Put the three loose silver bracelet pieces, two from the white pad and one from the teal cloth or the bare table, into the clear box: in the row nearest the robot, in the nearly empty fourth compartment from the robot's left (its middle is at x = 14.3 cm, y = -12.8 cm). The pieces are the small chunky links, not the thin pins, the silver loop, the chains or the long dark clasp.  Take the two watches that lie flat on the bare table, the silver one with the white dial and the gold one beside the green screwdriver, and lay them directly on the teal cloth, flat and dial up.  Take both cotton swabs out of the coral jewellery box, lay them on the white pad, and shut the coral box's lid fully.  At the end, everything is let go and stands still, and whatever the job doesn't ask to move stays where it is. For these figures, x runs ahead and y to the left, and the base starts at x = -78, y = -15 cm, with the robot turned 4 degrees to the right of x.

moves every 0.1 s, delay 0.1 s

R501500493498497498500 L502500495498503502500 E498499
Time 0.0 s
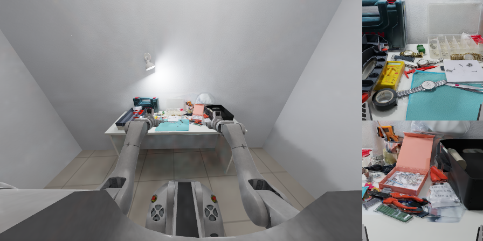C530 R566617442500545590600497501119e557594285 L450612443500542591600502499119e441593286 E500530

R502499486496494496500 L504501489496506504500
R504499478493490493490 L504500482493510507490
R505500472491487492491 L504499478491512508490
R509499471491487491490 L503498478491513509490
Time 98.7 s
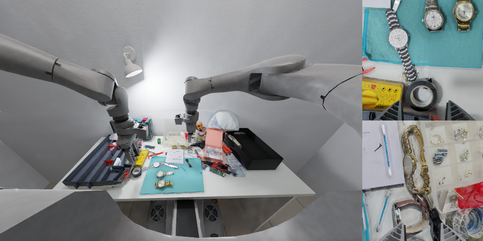C530 R516620389504598520514479597037e570521325 L437615342501600499503499400048e398475289 E500530

R532488512504504500507
R534490510504504500507
R535490509503504500500
R535490511503504500508e522484492
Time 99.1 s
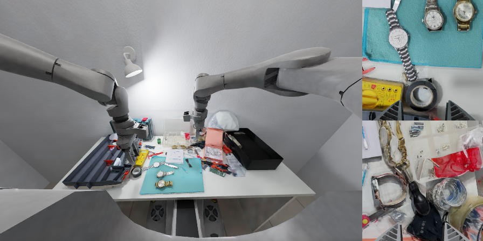C530 R529617393506597525518474595045e580517323 L437615342501600499503499400048e398475289 E500530

R535489513504504500507e520483492
R530485515504503500500
R528489519503503500500
R523492522502502501500
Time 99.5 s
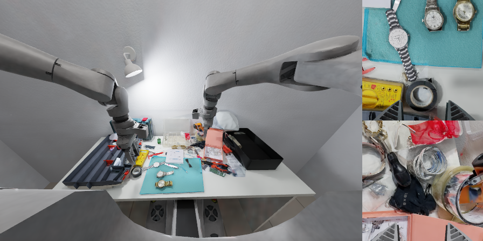C530 R543614398508596528523470593051e587513320 L437615342501600499503499400048e398475289 E500530

R518494521
R510495514501501500500
R505496513
R504497513
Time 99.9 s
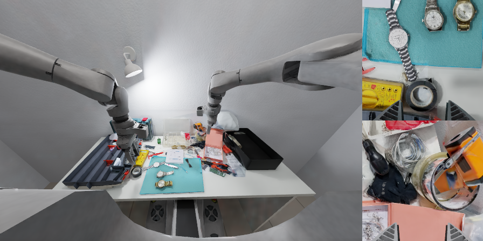C530 R550613405509595530525469592051e589512320 L437615342501600499503499400048e398475289 E500530

R503498513
R501499511
R500500508
R500500506
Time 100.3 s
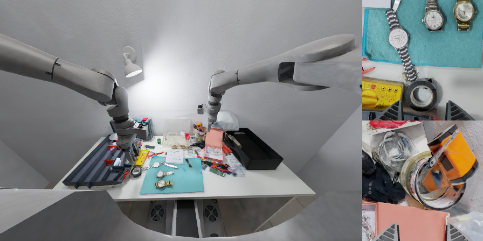C530 R552612410509595530525469592051e587512320 L437615342501600499503499400048e398475289 E500530

R501500506
R501500506
R501500505
R500500504
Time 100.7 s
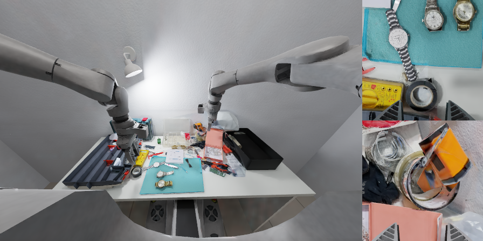C530 R553612413509595530525469592051e585513321 L437615342501600499503499400048e398475289 E500530

R499501501
hold
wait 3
R499509503
R500517506
